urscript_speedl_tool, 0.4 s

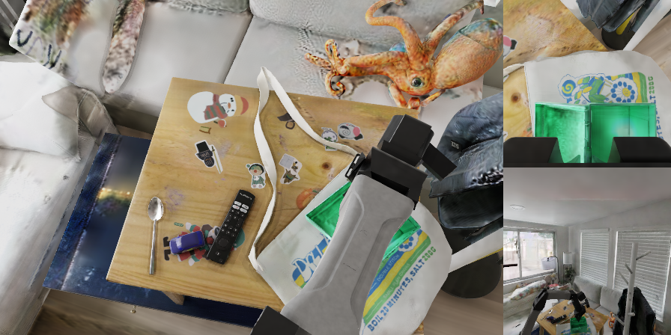R 193 641 221, 32 91 25, 61 0 -79, 11. Camera 750, 0 90 44, 100 0 0

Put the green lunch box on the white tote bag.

speedl(in_tool([-0.018, 0.005, 0.022, -0.01, -0.04, -0.01]), a=5)
rq_move(255)
